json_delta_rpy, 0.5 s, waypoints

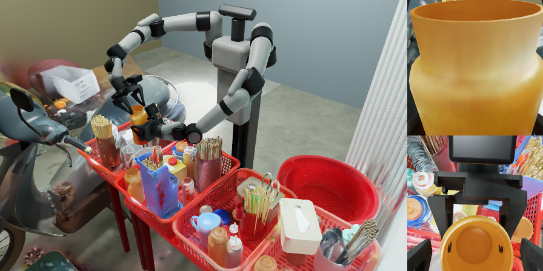R 497 -93 395, -13 63 -77, 98 22 1, 70. L 498 -97 317, 17 -98 -8, -99 -17 1, 64. Camera 1093 812 983, -61 -56 -56, -68 74 0

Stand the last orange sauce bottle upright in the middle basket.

{"right": {"position": {"x": -1.2, "y": 3.2, "z": -3.9}, "rotation": {"roll": -0.6, "pitch": -0.4, "yaw": -1.0}}, "left": {"position": {"x": 0.0, "y": 0.0, "z": -0.1}, "rotation": {"roll": 0.0, "pitch": 0.1, "yaw": 0.0}, "grip": 0.27}}
